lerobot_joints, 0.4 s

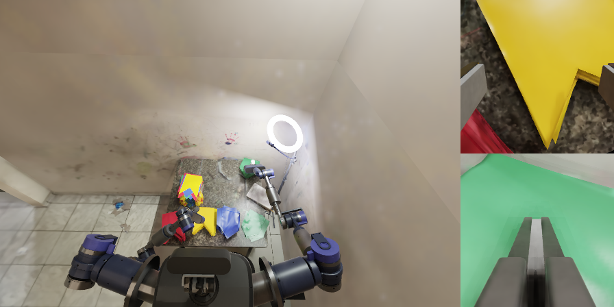R joints 141 -80 -95 -38 8 39 5, 842 -260 53, 75 9 -65, 12 -99 0, 0. L joints 68 99 -46 -111 2 117 -34, 356 133 132, 29 -11 -95, -44 -90 -3, 68. Camera -96 -66 1356, 63 -1 -78, 1 -100 2
{"right_j1.pos": 140.7, "right_j2.pos": -79.8, "right_j3.pos": -95.1, "right_j4.pos": -37.5, "right_j5.pos": 8.4, "right_j6.pos": 38.6, "right_j7.pos": 5.5, "right_grip.pos": 0, "left_j1.pos": 68.3, "left_j2.pos": 98.9, "left_j3.pos": -46.2, "left_j4.pos": -110.5, "left_j5.pos": 1.8, "left_j6.pos": 116.6, "left_j7.pos": -33.6, "left_grip.pos": 76}

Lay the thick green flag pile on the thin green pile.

{"right_j1.pos": 141.0, "right_j2.pos": -79.8, "right_j3.pos": -95.2, "right_j4.pos": -37.0, "right_j5.pos": 8.6, "right_j6.pos": 38.2, "right_j7.pos": 5.3, "right_grip.pos": 0, "left_j1.pos": 68.3, "left_j2.pos": 98.9, "left_j3.pos": -46.2, "left_j4.pos": -110.5, "left_j5.pos": 1.8, "left_j6.pos": 116.6, "left_j7.pos": -33.6, "left_grip.pos": 75}
